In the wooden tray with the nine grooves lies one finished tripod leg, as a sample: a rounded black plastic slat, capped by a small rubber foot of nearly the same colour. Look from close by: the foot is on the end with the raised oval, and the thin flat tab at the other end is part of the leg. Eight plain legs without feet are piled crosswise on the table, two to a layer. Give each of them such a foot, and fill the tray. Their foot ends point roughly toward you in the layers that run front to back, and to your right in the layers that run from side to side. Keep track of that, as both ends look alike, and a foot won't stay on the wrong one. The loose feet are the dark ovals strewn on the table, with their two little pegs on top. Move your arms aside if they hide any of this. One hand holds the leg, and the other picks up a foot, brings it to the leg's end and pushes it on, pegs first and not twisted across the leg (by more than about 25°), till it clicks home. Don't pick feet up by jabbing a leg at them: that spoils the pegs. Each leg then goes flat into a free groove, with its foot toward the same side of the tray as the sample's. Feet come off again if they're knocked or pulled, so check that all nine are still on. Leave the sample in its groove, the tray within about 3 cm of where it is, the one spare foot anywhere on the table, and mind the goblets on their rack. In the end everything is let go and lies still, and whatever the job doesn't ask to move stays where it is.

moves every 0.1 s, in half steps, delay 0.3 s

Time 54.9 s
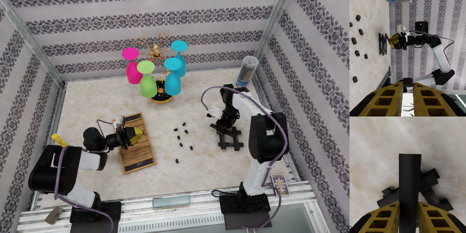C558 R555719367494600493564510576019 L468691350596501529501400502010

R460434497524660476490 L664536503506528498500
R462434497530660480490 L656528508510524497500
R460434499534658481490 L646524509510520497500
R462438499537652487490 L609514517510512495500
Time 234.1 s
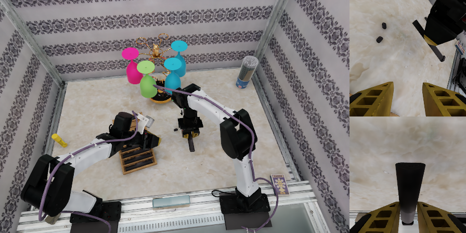C558 R516713355506597476598500522019 L481706351577560523558452434034

R469576512494400494490 L389542451510632579500
R485570517498434494490 L401544458501632566500
R493562517502458494490 L412534465496632554500
R499546518504476496490 L434528469491608537500
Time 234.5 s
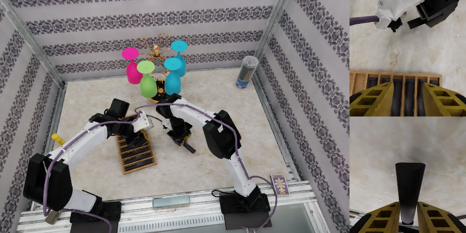C558 R510723352522595479565501576019 L467704353553584514528499404034

R503538512504486494490 L450524470486584525500
R506534506503490492490 L463524459481552517500
R506532504503492492490 L475520458477530510500
R506532504503494492490 L481520458475514508500
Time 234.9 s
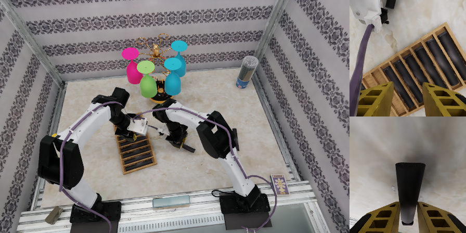C558 R508729353525595482549503587019 L457706356533594500471510405034

R506530504503494492490 L485520465475506506500
R506528504503494492490 L487518467475502506500
R506528504503496490490 L488518469475500506500
R506524502503496492490 L490516471479498506500
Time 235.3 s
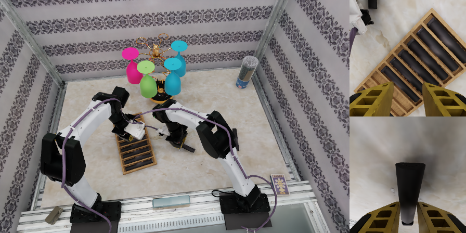C558 R508729353525595483547504588019 L455706355529596495454510412034

R504514502502498494490 L492510475484498505500
R500504502 L493502481490498503500
L497500488494498502500
L498500494
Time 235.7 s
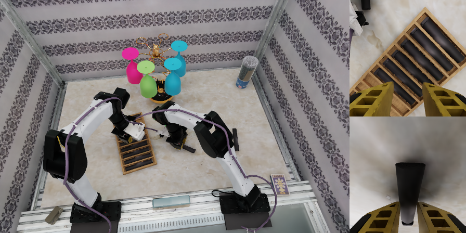C558 R509733353528595483546502589019 L454708353527596489453503412034

hold
hold
hold
R500500502500500500514
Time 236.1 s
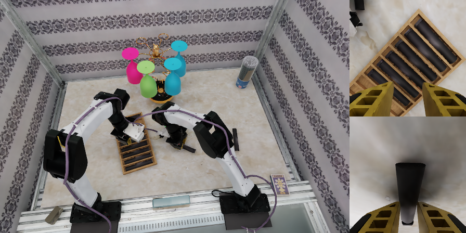C558 R509733353529594484545501589019 L453708351526595485453499412034

R500500502502500500512
R500500502500500500510
hold
hold
hold
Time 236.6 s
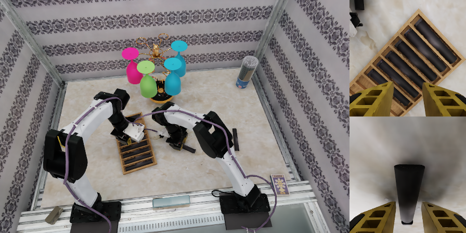C558 R509733354529594485545500589029 L453708351526595485453499412034

R502486496
R502478494
R497460512505506508500 L519506508504500498500
R492442527515512519500 L539510517506500498500
R520418556531534535500 L581522516506500498500
R548394582546554548500 L619534515
R596388600560580559500 L651542516
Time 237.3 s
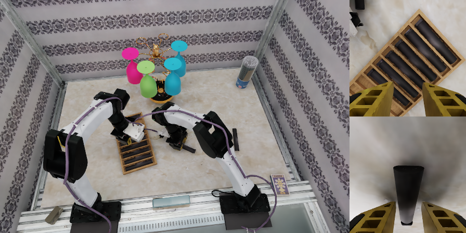C558 R509733354529594485545500589029 L453708351526595485454499411034

R620396612569594564500 L665540521506498498500
R629432590564594555500 L669540523506494498500
R620456578558588549500 L671540521504492498500
R582474559547568538500 L659540520504492496500
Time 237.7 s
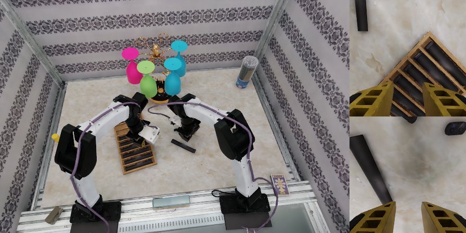C558 R523722363512599498568493573029 L471714350524596483451497413034

R548478548538548531500 L649538520504492496500
R507472543530526524500 L613528519504492496500
R491468535527514520500 L585518517504492496500
R486464531523506516500 L549508512504494496500
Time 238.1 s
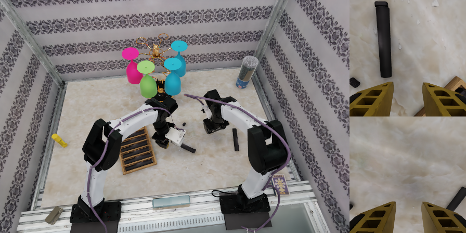C558 R546720369501599516594493534029 L496721351524596483451496413034

R488466523519504514500 L529502510504496496500
R490466521517504513500 L519502508
R490466521517504513500 L517502507
R493470517515502511500 L517504507506502496500
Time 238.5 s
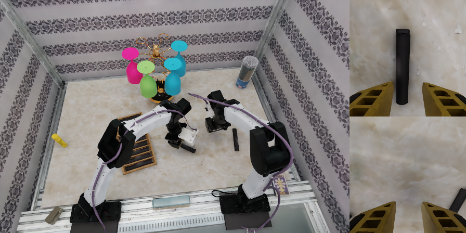C558 R547720371499598521596495527029 L507724353525596484454497411034

R495482512510502507500 L517502507506502496500
R496496506 L517502507504502496500
L516502505
R500504498 L510504503
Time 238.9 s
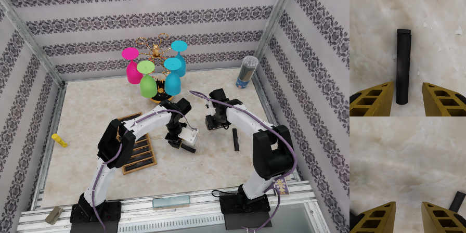C558 R546716373494596528597498526029 L508724353525596484455497411034

R500504498
R500504498
hold
hold
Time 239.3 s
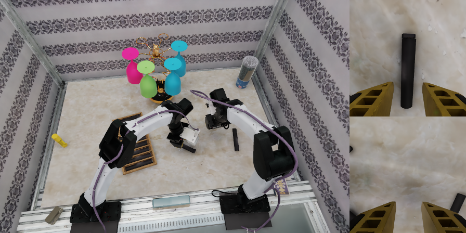C558 R546716374493596529597499525029 L510725354526595486454499411034

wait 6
L504510502502502500500
L510520505504504498500
L508538503502506498500
L502554498500506502500
L494554494498506504500
L492544493498504504500
